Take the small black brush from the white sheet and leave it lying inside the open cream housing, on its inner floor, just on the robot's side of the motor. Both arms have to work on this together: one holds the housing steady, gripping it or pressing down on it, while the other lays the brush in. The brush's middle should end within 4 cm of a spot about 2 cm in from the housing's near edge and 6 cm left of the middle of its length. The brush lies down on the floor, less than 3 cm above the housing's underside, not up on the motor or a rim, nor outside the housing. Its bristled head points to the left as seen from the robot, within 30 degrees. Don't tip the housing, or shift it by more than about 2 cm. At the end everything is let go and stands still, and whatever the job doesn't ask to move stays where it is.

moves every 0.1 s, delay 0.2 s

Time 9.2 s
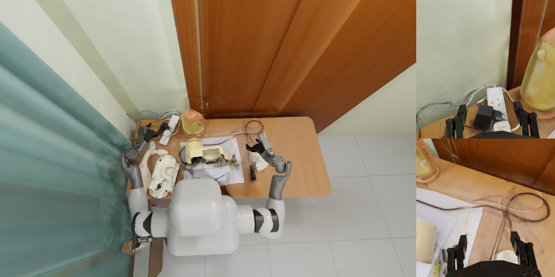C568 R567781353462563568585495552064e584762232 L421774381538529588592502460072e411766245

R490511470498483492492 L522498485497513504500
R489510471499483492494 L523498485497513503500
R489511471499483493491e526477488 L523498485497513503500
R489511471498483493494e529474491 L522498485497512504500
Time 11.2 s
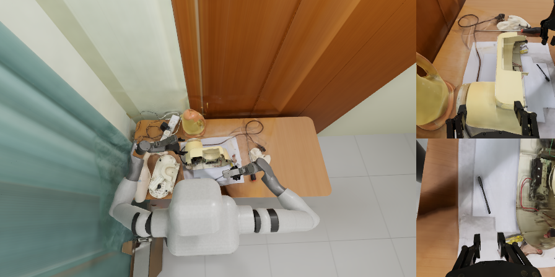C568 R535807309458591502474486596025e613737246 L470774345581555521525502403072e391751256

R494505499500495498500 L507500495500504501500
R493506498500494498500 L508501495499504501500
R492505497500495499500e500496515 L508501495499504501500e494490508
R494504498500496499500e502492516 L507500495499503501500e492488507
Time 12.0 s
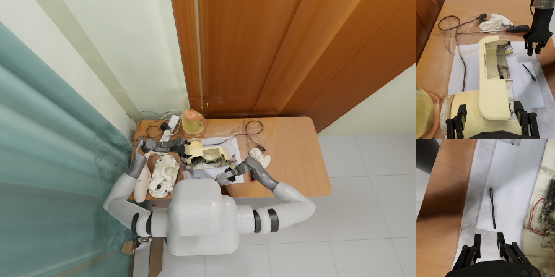C568 R529812307465594496458488590024e612737258 L476775340581558510512501401072e387745262

R496502499500498499500e501492514 L504500498500502500500e493489505
R501501502
hold
hold
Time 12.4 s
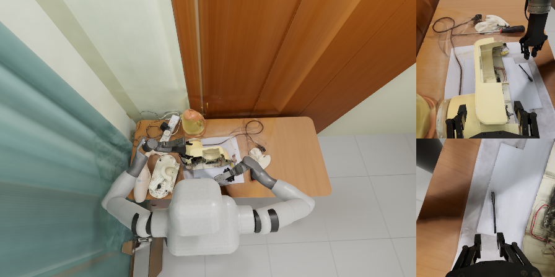C568 R528813306466594494455489589024e611737261 L478774339581559508510500400072e386743264

hold
R491509501498500497500 L505509500
R482519502496500493500 L512517500
R477522501496500493500 L514518499
R478521502496500494500e476510530 L511516499
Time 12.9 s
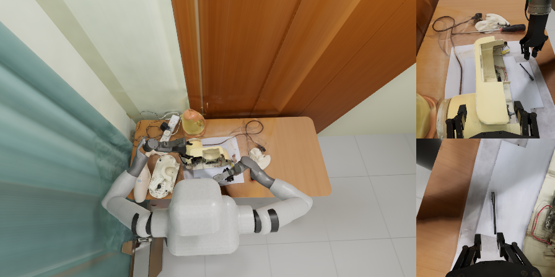C568 R526816306470595493455493589024e609739264 L479777339580559508510501400072e387743264

R486516500497500497500e487499524 L506514500
R495510503 L505513500e500499502
R499509501 L504512501e500498502
R498510500 L502512501
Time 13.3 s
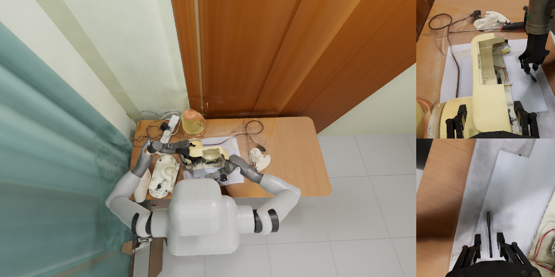C568 R519823307476596488455500589024e601744273 L483783339581558508509500400072e389746265

R499509499500500500484e500494508 L501507501500500501489
R499508497500500500484e501492510 L502502500500500500489
R503504502501500499482 L502500500500500500477
R502501501500500499491 L502500500500500500483
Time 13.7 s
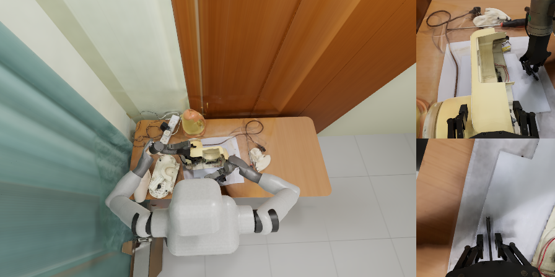C568 R518827307476596488455500589013e600743274 L483786339580559508509500400066e389745265

L501500500500500500490
L501500500500500500491
L501500500500500500491
L501500500500500500491
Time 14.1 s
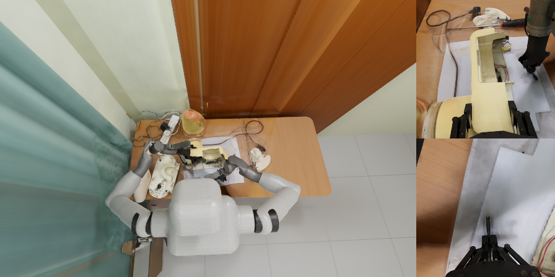C568 R519827307477597489455500589004e601742276 L483786339580559508510500400055e389745265

R500497500
R499492500
R499489500
R500489501
R500490501e505488509
R499491501e504486511
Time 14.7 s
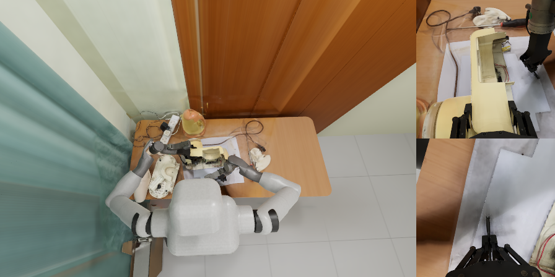C568 R519825307477597488455500589004e601741276 L483786339580559508510500400055e389745265

R501492503
R500493501
R500493500
R500494500
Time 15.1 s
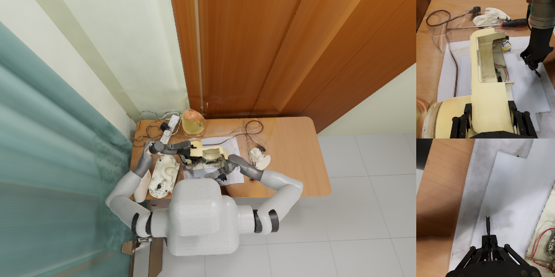C568 R519821307477597489455500589004e603737279 L483786339580559508510500400055e389745265

R500496500e502492505
R500498500e502493505 Le497496501
Le497496501
hold
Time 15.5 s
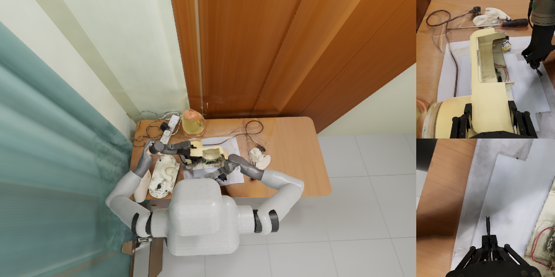C568 R519820307477597488455500589004e603736280 L484786339580559508510500400055e389745265

hold
hold
R485500505506504503497
R471500510511509505497
R464499507512510506497
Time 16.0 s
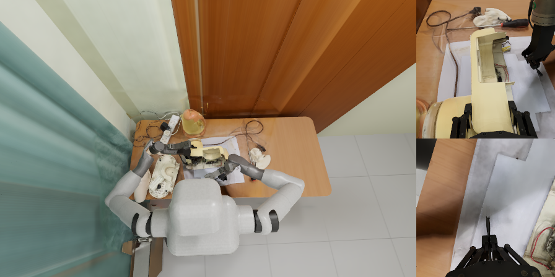C568 R517820309476597494458495591004e602737280 L484786339580559508510500400055e389745266

R463499507512509506497
R463500505512509506497
R463500506512510506497
R464501505512510506497
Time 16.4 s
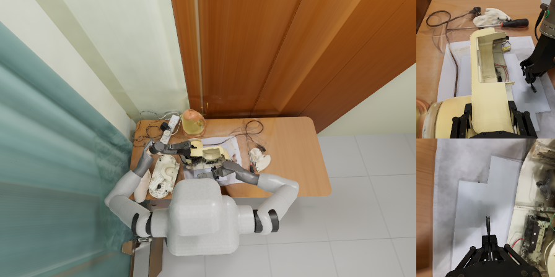C568 R505819314470594514471477593004e598743278 L484786339580559508510500400055e389745266

R465501505512509506497
R480502500506505503497
R484504503503504502497
R484504510505504502497e482517488
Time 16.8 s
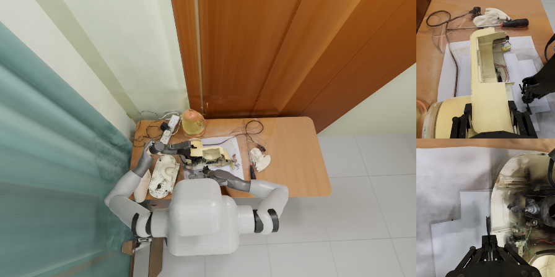C568 R491819318466587535486458590004e590752274 L484786339580559508509500400055e389745266

R485504507504503502497e484516487
R490506505
R493505509
R495504510
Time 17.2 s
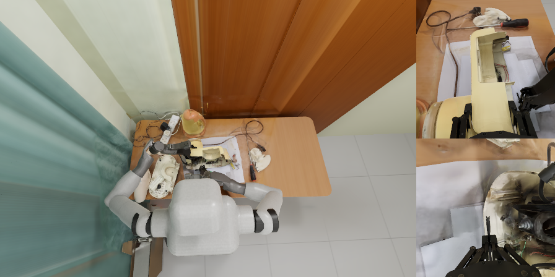C568 R486820322466584542491453588004e584757271 L484786339580559508510500400055e389744266

R496503509
R496502507
R497501504e495505495
R498501504e495505493
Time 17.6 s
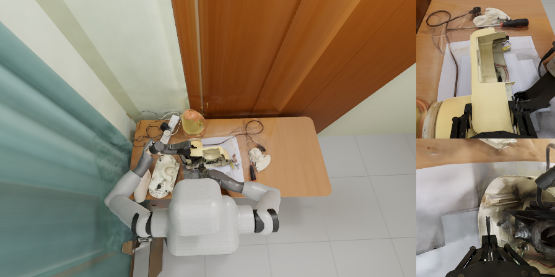C568 R484822325466584542492453588004e582758272 L484786339580559508510500400055e389744266

R499505502
R499505504
R498504504
R498502502
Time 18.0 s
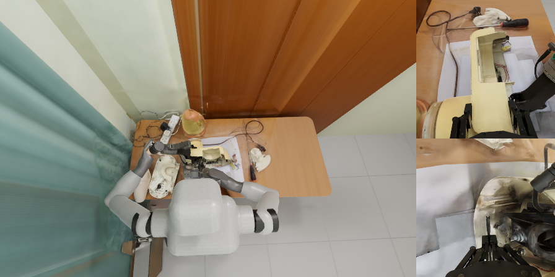C568 R484822327466584542492453588004e581759271 L484786339580559508510500400055e389744266

hold
hold
hold
R499499501500500500514
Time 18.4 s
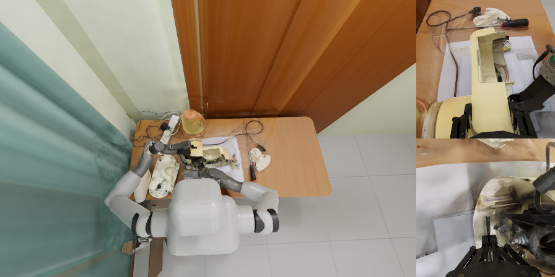C568 R484823327466584542492453588004e580760271 L484786339580559508510500400055e389744266

R500499501500500500508
R500500501500500500505
hold
hold
hold
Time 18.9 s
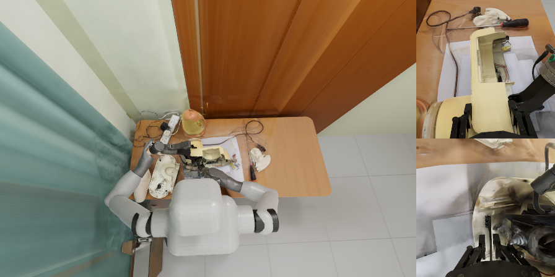C568 R484823327466584542492453588012e580760271 L484786339580559508510500400055e389744266

R500496497 L500499500500500500517
R501492494 L499498500500500500517
R506485488 L497493501501500500513
R511482483 L495488501
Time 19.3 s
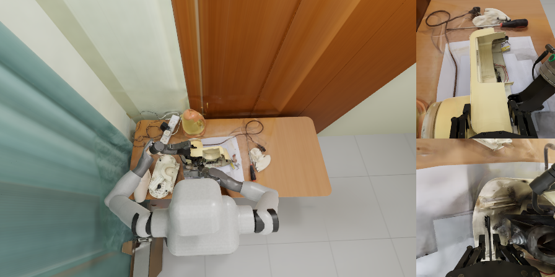C568 R484822326466584542492453588012e581759271 L484786338580559507509499400068e388744266

R507488488 L496490502
R510488486500499500511e511500488 L493487502
R516482481500500500511e516498484 L490482501
R516483481499501500507 L490481503
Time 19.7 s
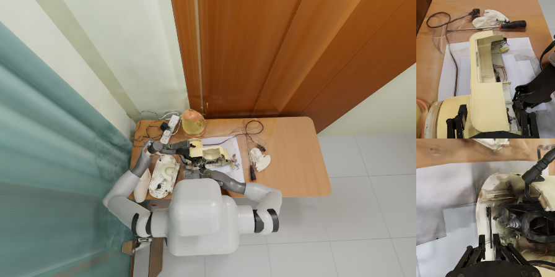C568 R487816322466584542491452588013e585758270 L482783338580559507509499400071e387743265

R513486485 L493483503
R507493492 L496490502
R502499495e502502493 L498496502
R501501497e500503494 L499499502
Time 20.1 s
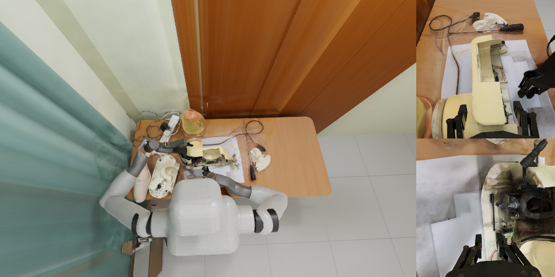C568 R492809317467584542492453588022e590756266 L479777338580559507509499400071e385740265

R499501497 L500499502
L500499502
L500499502
hold
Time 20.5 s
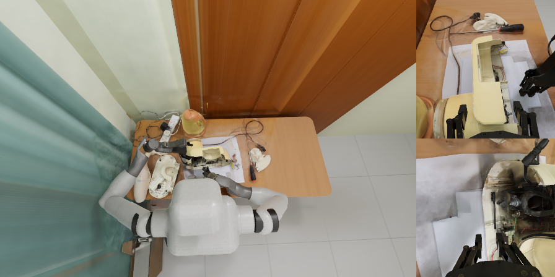C568 R492809316467584542492453588022e590756265 L479776338580559507509500400071e385740265

hold
hold
hold
hold
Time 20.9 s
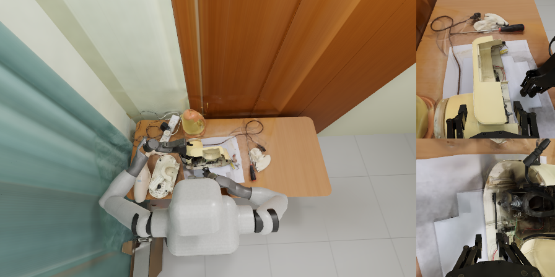C568 R492810316467584542492453588022e590756265 L479776338580559507509500400071e385740265

hold
hold
hold
hold
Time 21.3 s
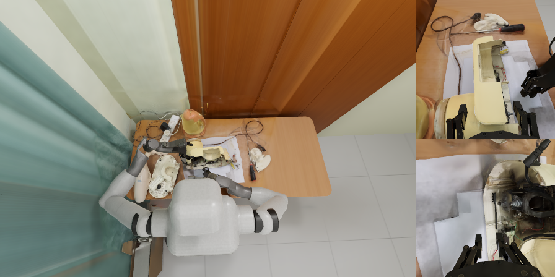C568 R492810316467584542492453588022e590756265 L479776338580559508509500400071e385740265

hold
hold
hold
hold
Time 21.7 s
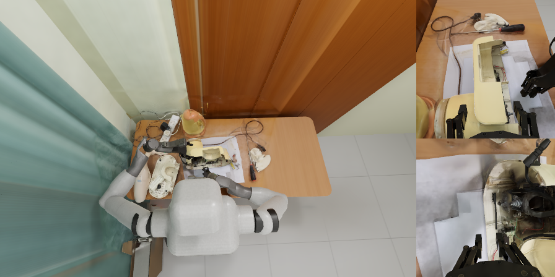C568 R492810316467584542492453588022e590756265 L479776338580559508509500400071e385740265

done
